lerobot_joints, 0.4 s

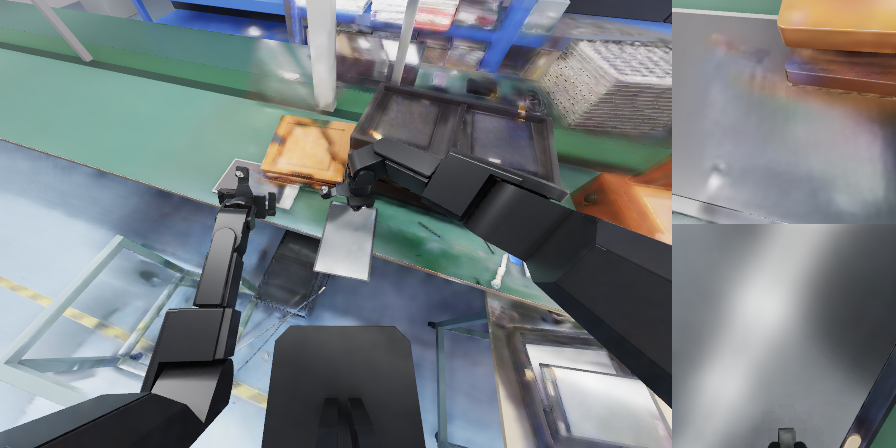R joints -53 8 69 -51 -34 56 68, 584 -35 42, -1 0 -100, 99 14 -1, 4. L joints 6 -8 1 87 -1 -1 -34, 610 272 76, 85 9 -51, 2 -99 -16, 99. Torso joints 40. Base. Camera 217 24 581, 50 1 -87, 0 -100 0
{"right_j1.pos": -53.0, "right_j2.pos": 8.2, "right_j3.pos": 69.2, "right_j4.pos": -51.2, "right_j5.pos": -34.3, "right_j6.pos": 55.9, "right_j7.pos": 67.7, "right_grip.pos": 4, "left_j1.pos": 5.7, "left_j2.pos": -8.1, "left_j3.pos": 0.6, "left_j4.pos": 86.7, "left_j5.pos": -0.9, "left_j6.pos": -0.6, "left_j7.pos": -33.8, "left_grip.pos": 99, "t1.pos": 40.0, "forward.pos": 0.0, "left.pos": 0.0, "turn_left.pos": 0.0}

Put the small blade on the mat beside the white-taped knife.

{"right_j1.pos": -53.0, "right_j2.pos": 8.3, "right_j3.pos": 69.1, "right_j4.pos": -51.3, "right_j5.pos": -34.3, "right_j6.pos": 55.9, "right_j7.pos": 67.7, "right_grip.pos": 1, "left_j1.pos": 5.7, "left_j2.pos": -8.1, "left_j3.pos": 0.6, "left_j4.pos": 86.7, "left_j5.pos": -0.9, "left_j6.pos": -0.6, "left_j7.pos": -33.8, "left_grip.pos": 96, "t1.pos": 40.0, "forward.pos": 0.0, "left.pos": 0.0, "turn_left.pos": 0.0}
